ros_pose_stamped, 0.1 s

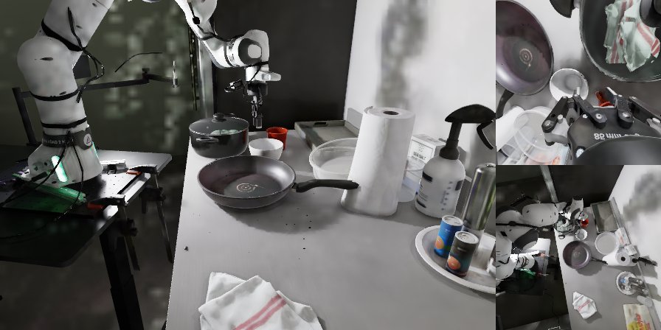R 486 429 127, 3 -17 -98, -30 94 -17, 62. Camera 671 -777 503, -17 90 -41, 98 18 -1
pose: {position: {x: 0.4856, y: 0.4290, z: 0.1269}, orientation: {x: -0.151, y: 0.985, z: -0.088, w: 0.001}}
gripper: {position: 0.0619}

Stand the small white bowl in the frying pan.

pose: {position: {x: 0.5005, y: 0.4268, z: 0.1141}, orientation: {x: -0.161, y: 0.981, z: -0.106, w: 0.015}}
gripper: {position: 0.0616}
